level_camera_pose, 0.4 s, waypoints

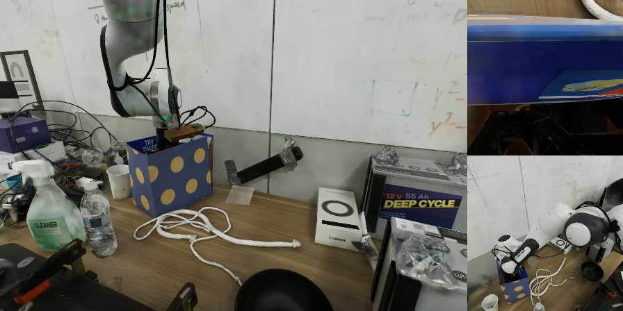R -229 357 799, -3 100 0, -65 -1 -76, 63. Camera 468, -1 35 94, 100 2 0
R443589450497600500435499424063

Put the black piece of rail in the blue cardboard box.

R444592451500600499434499425077
